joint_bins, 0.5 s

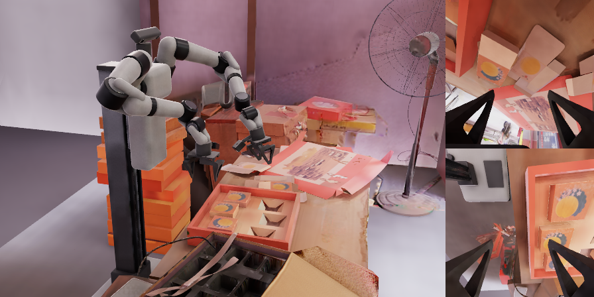R joints -53 73 -74 -141 -6 58 -57, 304 -183 135, 0 0 -100, 100 -1 0, 89. L joints -65 41 -80 -106 -32 16 -62, 460 72 128, 28 2 -96, -64 75 -17, 89. Camera 906 -1661 824, -32 88 -34, 94 34 0

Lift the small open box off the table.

128 128 128 128 128 128 128 253 131 115 132 149 115 103 135 252
